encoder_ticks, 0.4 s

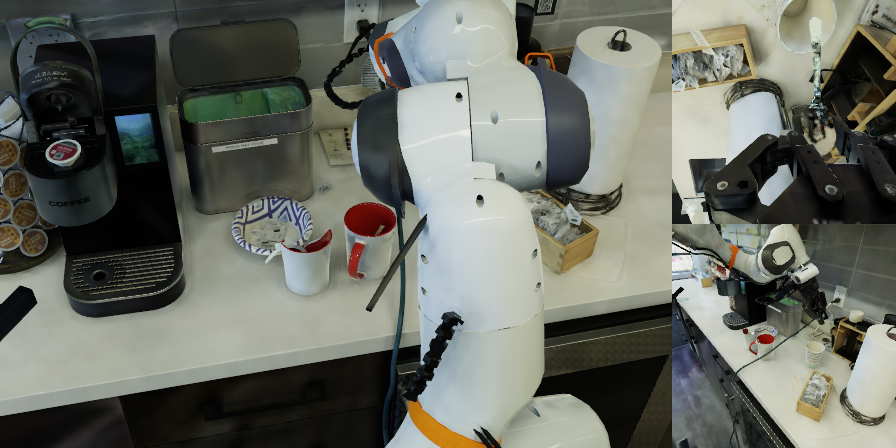R joints 12 20 -27 -96 -18 138 70, 721 -213 276, 32 -42 -85, 92 35 17, 34. Camera -376 210 974, 74 -11 -66, -15 -99 0
2188,2270,1737,955,1846,3613,2849,34

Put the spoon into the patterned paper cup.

2189,2282,1733,968,1854,3613,2841,0
